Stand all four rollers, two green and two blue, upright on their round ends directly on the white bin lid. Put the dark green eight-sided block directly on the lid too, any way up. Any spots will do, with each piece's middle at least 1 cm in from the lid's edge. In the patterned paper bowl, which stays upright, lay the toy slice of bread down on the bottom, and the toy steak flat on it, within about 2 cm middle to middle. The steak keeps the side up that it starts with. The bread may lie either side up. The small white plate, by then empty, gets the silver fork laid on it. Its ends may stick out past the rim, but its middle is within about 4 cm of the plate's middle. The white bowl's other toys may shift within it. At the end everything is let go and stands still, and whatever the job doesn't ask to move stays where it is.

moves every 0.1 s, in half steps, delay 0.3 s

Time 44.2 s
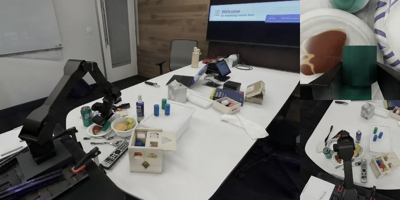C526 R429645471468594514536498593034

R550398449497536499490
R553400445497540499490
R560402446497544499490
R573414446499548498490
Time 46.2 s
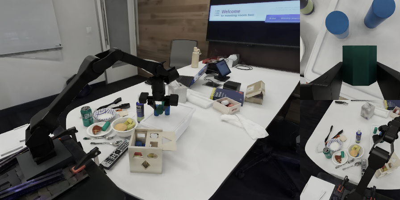C526 R515611442507595531598500479034

R500510500
hold
hold
hold
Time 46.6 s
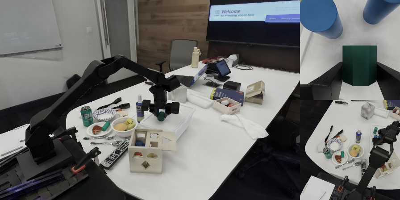C526 R516619442507595530598500478034

hold
R500500500500500500527
R500500500500500500527
R500500500500500500521
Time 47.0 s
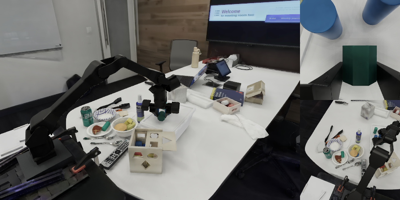C526 R516619442507595530598499478034

hold
hold
hold
R496470497
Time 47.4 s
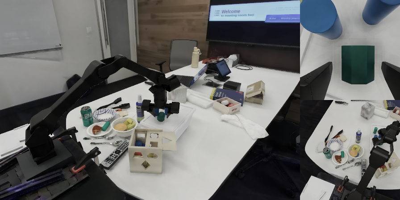C526 R516619442507595530598499478061

R495438494
R477408512502498499500
R461396534504496498500
R445396554505496497500
R436400563505496497500
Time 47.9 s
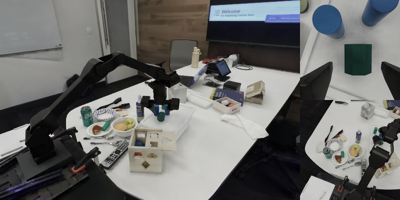C526 R515611442507595530598500478060

R426418573505494497500
R419432583505490497500
R411468592506488499488
R408490596506486499488
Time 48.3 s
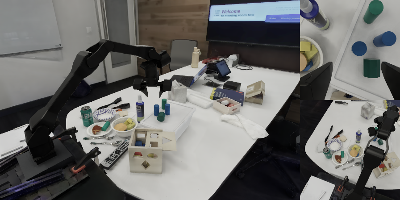C526 R505591453508594534598498481060

R408510596506486499491
R407516599506486499495
R407520599507488501488
R409520598507488501500
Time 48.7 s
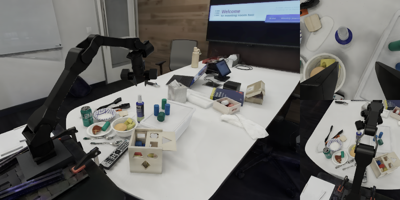C526 R487585471506592538599497490044

R413532596509490500489
R417548591510492502500
R438584571508500503494
R456610553508504503500
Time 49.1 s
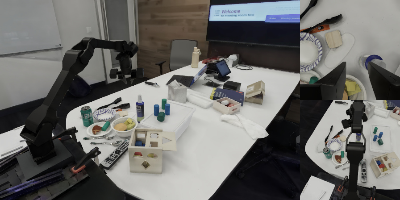C526 R469589490503590543600497499028

R476628531506508503500
R486634521506510503500
R492628515506512503500
R492624515506510503500
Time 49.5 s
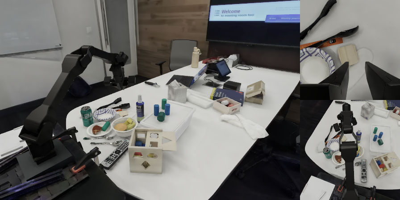C526 R456607503502588548600498499020

R497592515505506502500
R500564513
R500528509
R499508503
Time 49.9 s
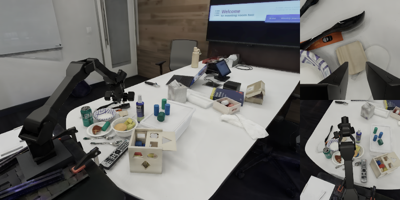C526 R455632506504586551600500492021

hold
hold
hold
hold
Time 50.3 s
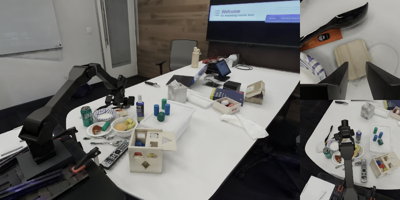C526 R455638507505585552600500491021

R501524511
R502548521
R503558523
R501556520
R502542512
R501534506
R508516503498520501500
